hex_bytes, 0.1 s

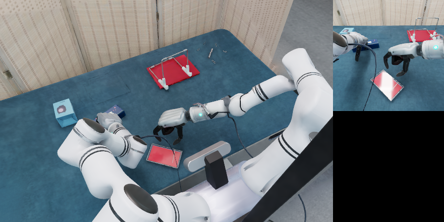R 8 873 518, -18 71 -68, -97 0 26, 47, tips -18 91 120, -35 133 137, -34 87 88, -48 86 75, -63 84 62. L -217 916 568, 3 100 -8, -31 9 95, 99, tips 13 75 133, 27 165 136, 35 91 91, 42 91 65, 60 93 55. Camera 940, 0 80 60, 100 -1 0

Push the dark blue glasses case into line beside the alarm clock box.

8008008008008008008D88008008008008008008008008008008008008008008008048257FB800800800030800800800800800800800800800800800800800800800
